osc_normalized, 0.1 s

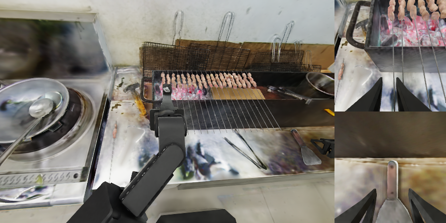R 468 -535 89, 77 1 -64, 1 -100 0, 50. L 542 234 258, 72 0 -69, 0 -100 -1, 21. Camera 277 270 667, 55 -9 -83, -7 -100 7

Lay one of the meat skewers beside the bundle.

[0.000, 0.000, 0.000, 0.000, 0.000, 0.000, 0.00, 0.002, -0.002, 0.003, 0.000, 0.000, 0.000, 0.56]
